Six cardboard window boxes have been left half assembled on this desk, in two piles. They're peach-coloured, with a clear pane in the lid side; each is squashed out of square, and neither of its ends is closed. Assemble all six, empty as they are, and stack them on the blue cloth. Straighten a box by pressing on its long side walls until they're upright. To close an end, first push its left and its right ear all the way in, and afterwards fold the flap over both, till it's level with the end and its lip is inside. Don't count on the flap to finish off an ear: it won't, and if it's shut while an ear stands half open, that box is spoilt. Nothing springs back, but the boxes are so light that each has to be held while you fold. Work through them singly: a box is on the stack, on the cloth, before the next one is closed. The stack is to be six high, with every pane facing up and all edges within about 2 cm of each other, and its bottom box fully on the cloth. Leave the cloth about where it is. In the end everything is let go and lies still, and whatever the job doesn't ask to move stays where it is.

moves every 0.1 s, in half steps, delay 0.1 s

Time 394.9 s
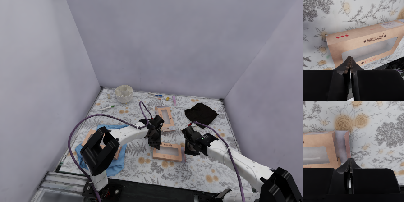C549 R564687315506593536598501482000 L518693321537593505592464488000

R468492509504486514500 L476524495498498514500
R474492507504488512500 L476524495498498514500
R478492507504490510500 L476524495498498514500
R480492505504490508500 L476524495498498514500
R486494502502494506500 L476524495498498514500
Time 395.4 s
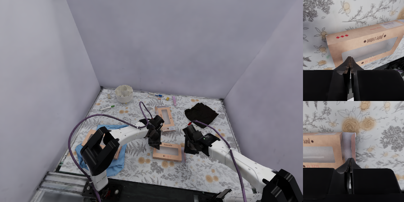C549 R560687316499593538599506487000 L518693321537593505592464488000

R492494500 L476524495498498514500
R496494500 L476524495498498514500
R500496500 L476524495498498514500
R500496500 L476524495498498514500
R502496500 L476524495498498514500
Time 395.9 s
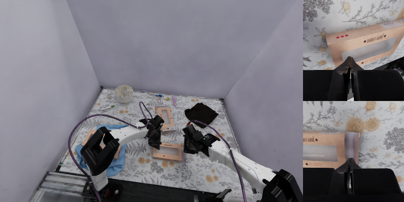C549 R560687316497593538599508488000 L518693321537593505592464488000

L476524495498498514500
L476524495498498514500
L476524495498498514500
L476524495498498514500
R500498498503494528530 L476524495498498514500
R496494496503488556530 L476524495498498514500
R506494500508494568540 L476524495498498514500
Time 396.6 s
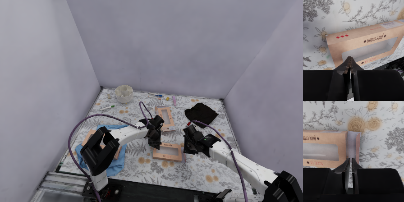C549 R561687314486592538597520488031 L518693321537593505592464488000

R506490512512500570532 L476524495498498514500
R486492518514500560540 L476524495498498514500
R474498519509502550536 L476524495498498514500
R458506519507498534521 L476524495498498514500
R450514517507496522509 L476524495498498514500
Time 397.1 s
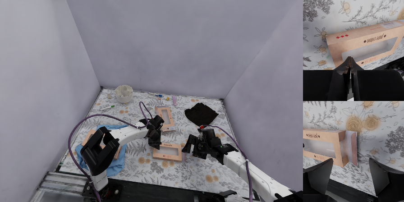C549 R562688315463583543588546486084 L518693321537593505592464488000

R460526515502498512500 L476524495498498514500
R472538511500500506500 L476524495498498514500
R484536508 L476524495498498514500
R488532508 L476524495498498514500
R486514508500502506500 L476524495498498514500
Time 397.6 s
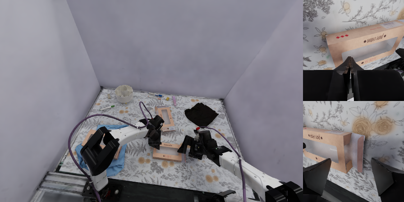C549 R558694315460582542587548488084 L518693321537593505592464488000

R486502508502498510500 L476524495498498514500
R488498508502498508500 L476524495498498514500
R490498506500500508500 L476524495498498514500
R492502504498500506500 L476524495498498514500
R494502504498500506500 L476524495498498514500
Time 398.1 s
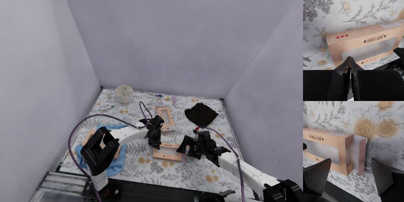C549 R557694316459580543586550490084 L518693321537593505592464488000

R494502502 L476524495498498514500
R494502504 L476524495498498514500
R494504502 L476524495498498514500
R496506500 L476524495498498514500
R498502500 L476524495498498514500
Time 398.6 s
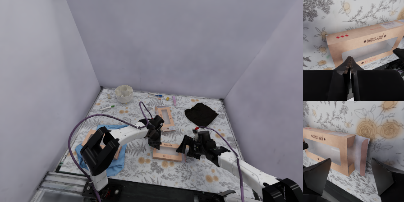C549 R556694316457579543585551491084 L518693321537593505592464488000

L476524495498498514500
L476524495498498514500
L476524495498498514500
L476524495498498514500
R498502506500504498500 L476524495498498514500
R496502512502508494500 L476524495498498514500
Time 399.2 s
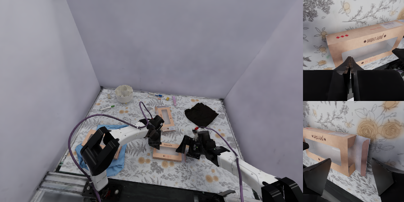C549 R556694316456579543585552489084 L518693321537593505592464488000

R488496518504508496500 L476524495498498514500
R485486524508506496500 L476524495498498514500
R484480518504504496500 L476524495498498514500
R488476512502504494500 L476524495498498514500
R488468514502504496500 L476524495498500514500
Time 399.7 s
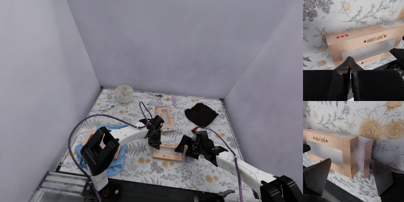C549 R554694317458580543585551487084 L518693321537593505592464488000

R486464514504502496500 L476524495498500514500
R482462514506502498500 L476524495498498514500
R480462515508502498500 L476524495498498514500
R474464517506502500500 L476524495498498514500
R470464517506502500500 L476524495498500514500
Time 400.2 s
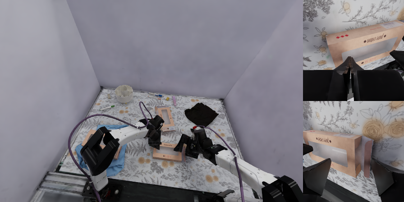C549 R553692317460581543586549486085 L518693321537593505592464488000

R463464521508502502500 L476524495498498514500
R461470523508502502500 L476524495498500514500
R459476525508502500500 L476524495498500514500
R457476529510500502500 L476524495498500514500
R467478523512496502500 L472524491498498516500
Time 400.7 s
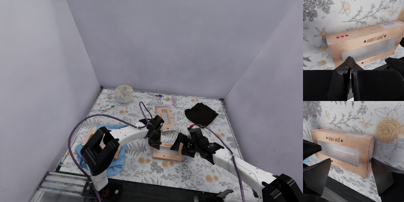C549 R547690317460581542586549486085 L518693321537593505592464488000

R470480517512490504500 L470526489496498518500
R504488496506488506480 L484482514506496510500
R537496477500486506480 L501440544518494502500
R555490477500490506462 L463442547544488513500
R561478480504490506476 L427446544569482522500
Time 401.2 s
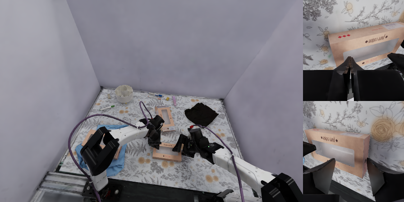C549 R553690316459581541585550486051 L513692324528595513596473489000

R558478488506492500462 L415444520576484516500
R552486489504492496477 L420440504576488508500
R532498489504488498464 L468464515556494497500
R514500494506486504478 L503494526534494493500
R500506498511490520488 L529512531518496490500
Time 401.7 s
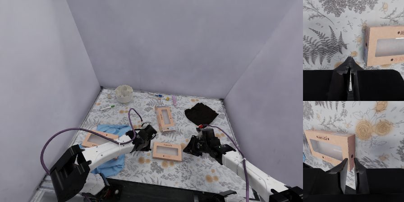C549 R560689316458580543585552487000 L497689321516589543599488488000

R496510506515494534500 L541518527512498488500
R504524508515502536500 L546518517510498486500
R510530512515508534500 L552514515508500484500
R492524510513500524500 L556510512506500484500
R474516509512494514500 L554506511506500486500
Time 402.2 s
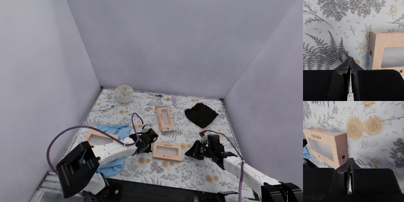C549 R563698314447571546574566484000 L500698322513589544599491488000

R470498513514490508500 L548494511506500486500
R476492511512492506500 L542486511506500484500
R486492508508496504500 L536480515506500484500
R492494504 L534478515506500484500
R492496500 L532480513504500486500
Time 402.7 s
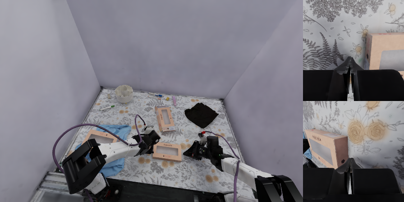C549 R560697316444567548572568489000 L501699322514588545599491487000

R492498498 L530480511504500486500
R494498496 L528482511504500486500
R496500498 L526482509504500488500
L522484505502502490500
L518486504500502494500
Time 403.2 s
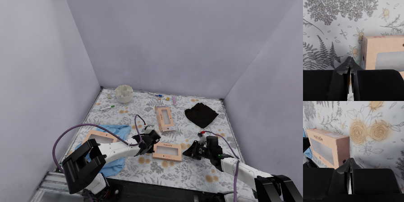C549 R560697316443567548572569490000 L504698323517587546599487488000

L514488502
L508490502
hold
L496502496
L496502496
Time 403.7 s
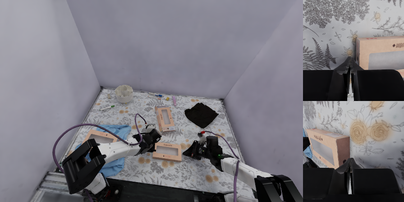C549 R560697316443567548572569490000 L506696324520586547598485487000

L496502496
L496502496
L494502498
L494502498
L496502500
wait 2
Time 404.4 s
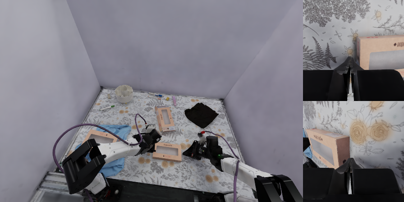C549 R559697316443567547572569491000 L506696324520587546598485487000

R492500502 L520490503502500496500
R484502502 L540478507504500492500
R478498505500500502500 L552474509504502486500
R480492507502500504500 L554476507502502482500
R482484510504500506500 L546486505500502482500
R478476511506496508500 L556482504499502476500
R474470509506494510500 L560478504501504474500
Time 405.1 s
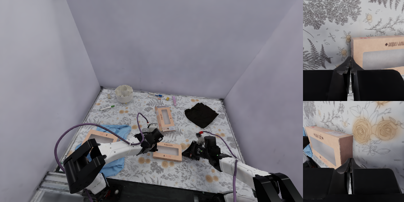C549 R557698315442567546572569490000 L509694324520586547598484486000

R470466509506494512500 L566476504501504472500
R470456511506494512500 L562468500499504472500
R470444513506496512500 L558460498499506474500
R468430513506496512500 L552444499499508474500
R466414515506496512500 L550426501499508472500
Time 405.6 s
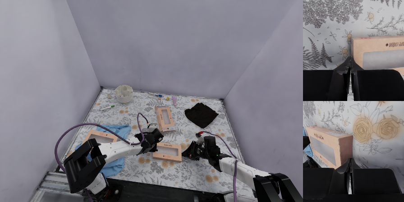C549 R556696314442568545572569489000 L508694323518587546598486487000

R466402519508498512500 L548412501501510468500
R464400515508498512500 L546404501499512466500
R464398507506498510500 L546400499499514466500
R464398503504498510500 L544400495497514468500
R464392503504500510500 L540396493499514470500
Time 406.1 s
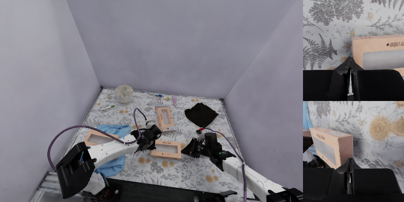C549 R553685315442567547571569490000 L505684324519587545598485487000

R462386501504500510500 L536390491499514470500
R460376503504504510500 L530382489499516472500
R458366503504506510500 L526376489497516472500
R448360507504508510500 L516374488497520472500
R438358510504508510500 L506374486497522472500
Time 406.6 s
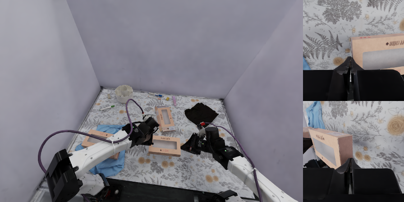C549 R549668316443566549571569489000 L500667324521587545598485485000

R416364512504508512500 L486382482497524474500
R398370515504510514500 L472388483499528474500
R374390515504510514500 L449408481499530474500
R358402518504510516500 L437426482499532474500
R342412520509510520500 L427460476495532476500
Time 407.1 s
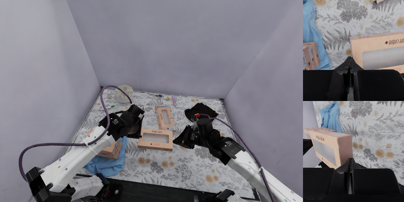C549 R531651316444567549572569489000 L483649324523586545597484482000

R335412526513510526500 L421486472491534478500
R333418528513512526500 L423492474493532476500
R333418530515514526500 L425494476495532476500
R341424530513514524500 L431494480495532474500
R347428524511514522500 L438492484495530472500
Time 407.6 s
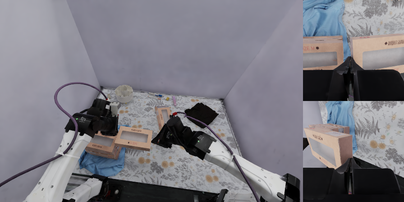C549 R500650315445569547573567487000 L452646324522586546597484484000

R353426522511514522500 L446490485495528470500
R357424522511512524500 L452486489495526470500
R364426520511512524500 L462488487497524468500
R370428517511510524500 L470488485497522466500
R380430515511510524500 L480490485497520466500
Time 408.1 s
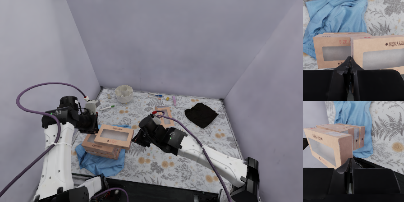C549 R479648316446569548573567486000 L431645326521586546597485484000

R386432515511510524500 L486490484497518466500
R396436515511510524500 L496494486497516464500
R402438515511510524500 L500496484497514464500
R410440516511510526500 L502502490497510466500
R416442518511510526500 L500506494499508470500
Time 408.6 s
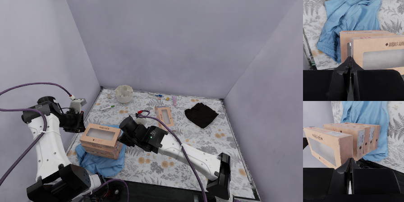C549 R463648316446569548573567485000 L416645327521586546597485482000

R436458518513510524500 L516524494499508472500
R456472515513508524500 L528542493501508474500
R476498515510510518500 L534548495497508478500
R486518516508510512500 L530550495491504480500
R486486518510510516500 L528528495496502484500
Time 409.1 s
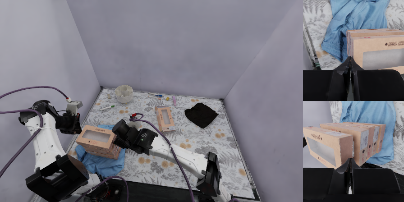C549 R459659315448571547574565483000 L412651327523587544597483482000

R487458520512508518500 L526518497498502486500
R487444520514508518500 L528516495498502484500
R491446520512508516500 L530512493496502484500
R492446518512508516500 L530512493496502484500
R492448518512508514500 L532512491496502484500
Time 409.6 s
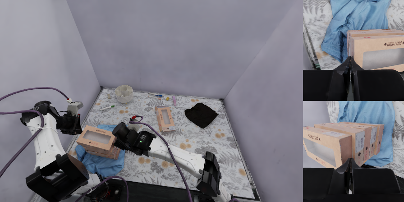C549 R458659316448570548573566484000 L411652328523587545597484481000

R492448516512508514500 L530512491496502484500
R492448514510506514500 L530508491496502484500
R490450510508504516500 L530502491496502484500
R486454504506502516500 L528500491498502486500
R484466500502500514500 L528498491498502486500
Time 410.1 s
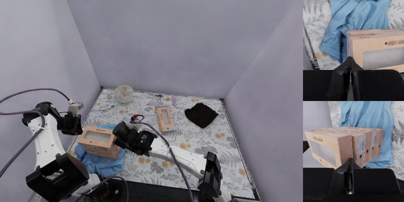C549 R459655318449567554572568484000 L411654328523587544597484481000

R482482498500498510500 L526498491496502486500
R480494497498496508500 L526498493498502486500
R480498495496496508500 L526498493498502486500
R480498495496494508500 L526498491498502488500
R480498495496494508500 L526498491498502488500
R480498495496494508500 L524498491498502488500
R480498495496496508500 L524498493498502488500
R480498495496494508500 L524496493498502488500
R480498495496494508500 L524496493498502488500
R480498495496494508500 L524496493498502488500
R480498495496494508500 L524496493498502488500
R480484491498494512500 L530490491502502484500
R478470489498494514500 L536484487506504482500
R478472489500494516500 L534486489506504484500
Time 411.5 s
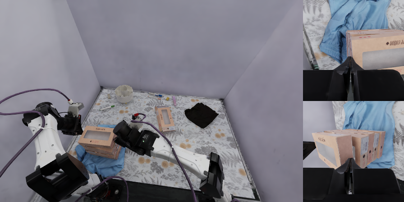C549 R460653319449565556571569484000 L412654328524586544597483481000

R476478489498494516500 L532490491506502484500
R474496489498494512500 L530498489504502486500
R474516489496494508500 L528502489504500486500
R480538489494494502500 L522502491506502490500
R486556486492494496500 L518500492506504494500
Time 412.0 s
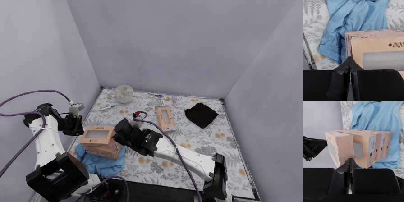C549 R459646319445560558566574486000 L412656328526586545596482480000

R506578486490494488500 L496500498502502500500
R524594483487494480500 L474504501498500504500
R522590483487494478500 L476504501
R518576484487494480500 L476504501
R514558486490494482500 L472502503498498508500
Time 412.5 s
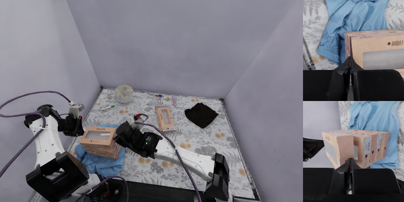C549 R460651318445560558566574485000 L412657328528585545596480479000

R514558486490494482500 L472500503498498510500
R514558486490494482500 L472500503498498510500
R514558486490494482500 L472500503498498510500
R514556486490494482500 L472500503500498510500
R514552488490494484500 L474498503500498510500
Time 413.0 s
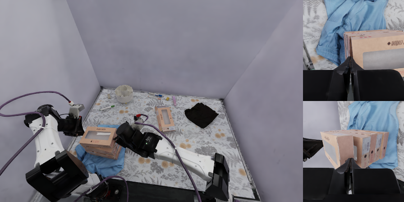C549 R460652318445561557567573485000 L412657328529585543595478479000

R512546490492496484500 L474498505502498512500
R514544494494498484500 L476496507502500512500
R512536500496500486500 L476496509504500514500
R512526502498502488500 L476496509504500512500
R510512504500502494500 L480496509504500512500
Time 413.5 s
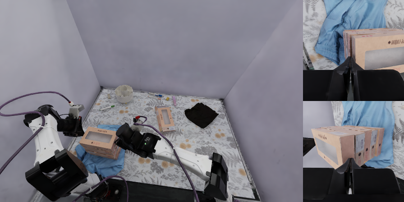C549 R461658316447567552571569483000 L412657327529586542596478480000

R506500506 L482496508506500510500
R502492506 L488498508504500506500
R502492506 L494498506
R502492506 L498498504
R502492506
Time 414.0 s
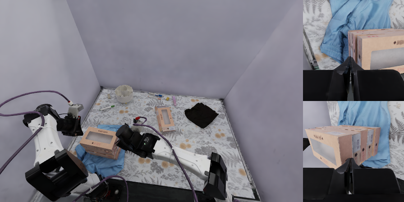C549 R461659316448568552571568483000 L409657328525587543596482480000

R502492506
R502492506
R502492504
R502492504
R500492502
R500494502
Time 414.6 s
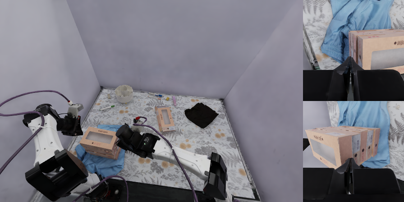C549 R462659316449568553572568483000 L409657328525586544596482480000

R500494500
R500494500
R516472496498498498500 L502478496500500494500
R534450491496498494500 L502458494498502490500
R534416487498492494500 L492428498500498490500
R528378487502486498500 L490412502498496490500
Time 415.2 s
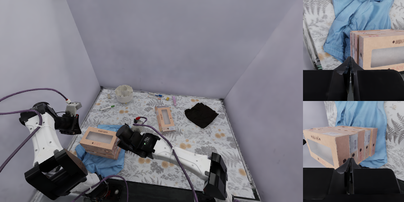C549 R464656315451570552575565484000 L406649329523586546597485481000

R524366495512474502540 L508424504496490492514
R526384497516464500540 L528444505490486492506
R544440511520456491535 L560478510490482490505
R553478525522450485505 L577496522490480492500
R569494540528442483500 L591504536494478496500
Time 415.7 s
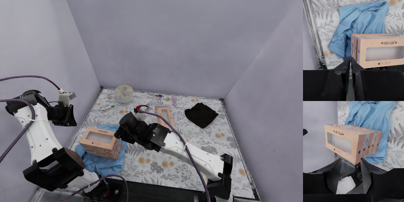C549 R471641320444566550578563505042 L411640334522586546598483485002

R575494548534434483500 L597504543498472500500
R586490558542424485500 L612506557502470500500
R590486564550416485500 L618512571504466500500
R602498573556408483500 L632534584502466498500
R608512581561402480500 L641552594500464498500
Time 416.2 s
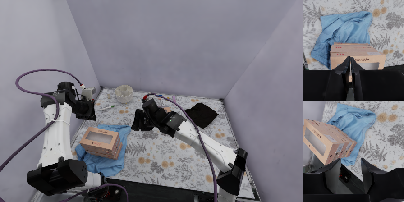C549 R490644335438565544578547541042 L435641343519587546598484491002

R618538585559396476500 L651564598502462498500
R624556587555394475500 L657570604502462498500
R622556591557396476500 L663564614506464496500
R619568595555398475500 L667550622512464496500
R609578593549404477500 L661548618514466496500
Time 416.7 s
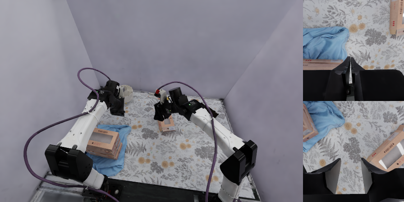C549 R519652358432565534552511585042 L469654358516589543599483499002

R600578587547408479500 L657546616518468496500
R588584570540416483500 L639558598516472496500
R578590556534422485500 L624572587512474496500
R563590540526432489500 L606574575510476498500
R553586533522438491500 L594568570510478498500
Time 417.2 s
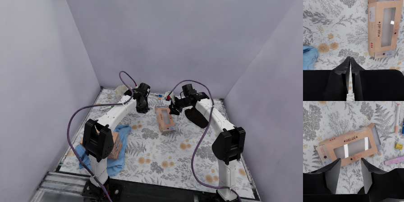C549 R542669379433570523509477597042 L500670374512588546598483508002

R541576527516450496500 L584554562512482498500
R533564527512458500500 L576546556514484498500
R520562515506470502500 L549550541508488500500
R514564506500478502500 L527558527502492504500
R502548492494486506500 L508542516500494504500
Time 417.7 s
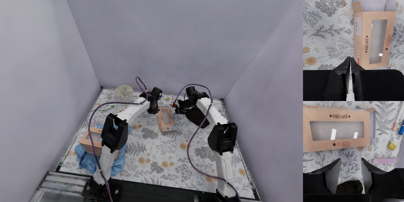C549 R550679386435573519490467594042 L511681380510588547598482512002

R494538488490490508500 L504522512502494504500
R490534484488494508500 L504502514506494502500
R490532484486496510500 L504492514508494500500
R490530484486498510500 L502496512508494502500
R490528484486498510500 L502500510506494502500
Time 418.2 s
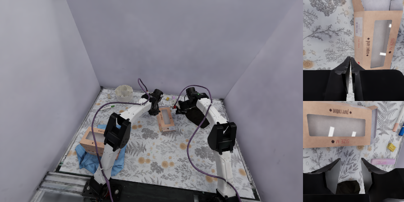C549 R550681387435574518487465593042 L511684380509588546598483512002

R490526484486498510500 L500502508506496502500
R492518486488498508500 L500502506
R494508490492500506500 L500502504
R498498492 L500504498
R498492494 L500506496
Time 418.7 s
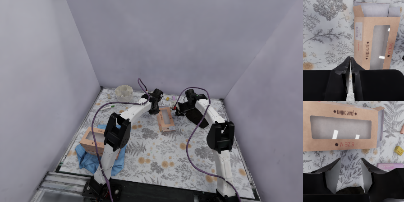C549 R549685385432572514487469594042 L511683383508587549598483514002

R500494496 L500506494
R502492498 L500506494
R502492498 L498508494
R502490500 L498506494
R502492500 L498506494
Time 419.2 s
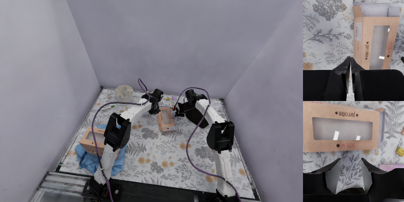C549 R549685384431572513487471595042 L511684382508587549598484514002

R502490502
R502490502
R500490502
R500490502
R500490502 L502496500
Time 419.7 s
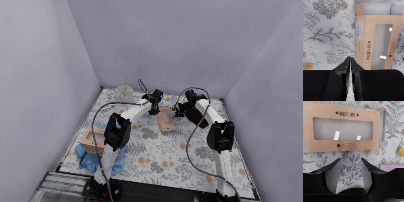C549 R549686384431572513487471595042 L510684382507587548598484514002

R508506506506500494500 L504538494496506496500
R514522508510502490500 L504578488492510492500
R510540506508502490500 L504590486492510492500
R504546510508502492500 L508574494496508494500
R490538514510500494500 L518544510504506494500
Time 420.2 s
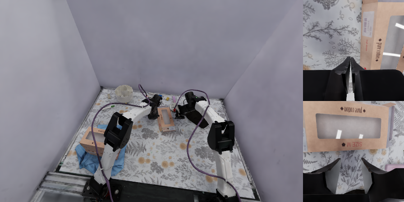C549 R550692382433574512487473596042 L510697378509590543598484513002

R478534511508500496500 L522534513504502496500
R480528511508498498500 L525520519506500498500
R482520512508498500500 L527506527508498498500
R486510514508498500500 L523496525508498498500
R490508512506498500500 L517496524508498498500
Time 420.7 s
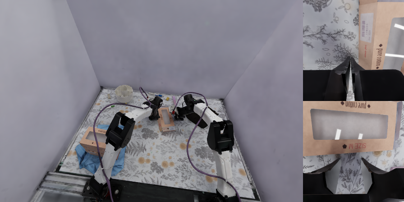C549 R550696383433573513488472595042 L513699380510588546598482512002

R490508508 L508496518506498500500
R490510506 L506496516
R490510506 L504496516
R490510506 L504496514
R490510504 L504496512
